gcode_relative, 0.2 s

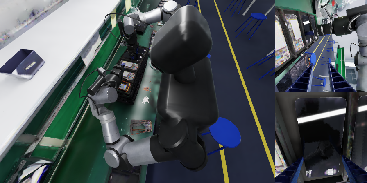R 323 -449 242, -3 -10 -99, -17 -98 11, 78. L 322 -167 393, 1 -97 -26, -15 -26 95, 32. Camera 127 285 884, 12 -50 -86, -97 -23 0

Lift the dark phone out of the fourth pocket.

T1 G91 G1 X0.1 Y0.1 Z-2.6 A2.1 B-0.5 C0.1 S77.7
T2 G91 G1 X0.0 Y0.0 Z0.0 A0.0 B0.0 C0.0 S32.4
